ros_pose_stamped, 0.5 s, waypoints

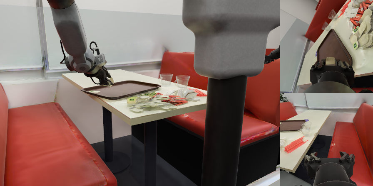R 300 -453 137, 76 30 -57, 38 -93 2, 89. L 437 316 97, 70 -58 -42, -57 -10 -81, 39. Camera -617 567 288, 91 -35 -23, -36 -93 -1
right_pose: {position: {x: 0.2996, y: -0.4526, z: 0.1366}, orientation: {x: -0.869, y: -0.174, z: -0.456, w: 0.082}}
right_gripper: {position: 0.0894}
left_pose: {position: {x: 0.4367, y: 0.3155, z: 0.0972}, orientation: {x: -0.521, y: 0.663, z: -0.525, w: 0.112}}
left_gripper: {position: 0.0386}

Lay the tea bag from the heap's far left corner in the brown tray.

left_pose: {position: {x: 0.4977, y: 0.3348, z: 0.0872}, orientation: {x: -0.669, y: 0.410, z: -0.606, w: -0.132}}
left_gripper: {position: 0.0316}
